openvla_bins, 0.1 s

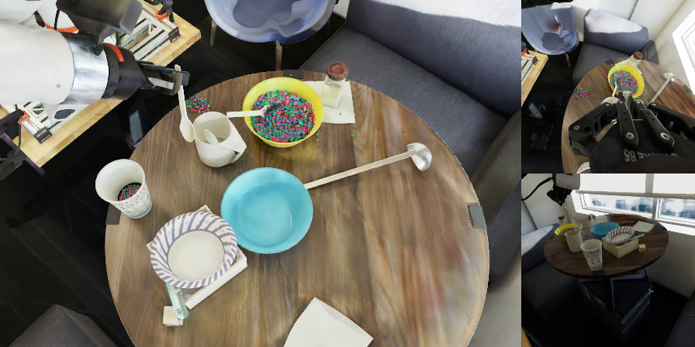R -133 -159 670, 53 -15 83, 81 37 -45, 10. Camera 786, 0 -45 -89

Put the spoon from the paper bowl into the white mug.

128 123 128 141 136 130 0
